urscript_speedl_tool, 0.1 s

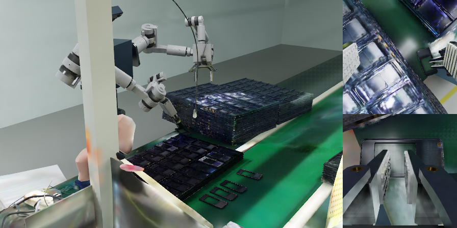R 46 809 2029, 47 85 24, 45 0 -90, 14. L 169 547 1999, 4 94 -34, -99 1 -10, 79. Camera 849, 0 34 94, 100 0 0

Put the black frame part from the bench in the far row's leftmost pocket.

speedl(in_tool([0.007, 0.012, 0.023, -0.01, 0.02, 0.00]), a=5) # right
rq_move(203) # right
speedl(in_tool([0.000, 0.000, 0.000, 0.00, 0.00, 0.00]), a=5) # left
rq_move(0) # left
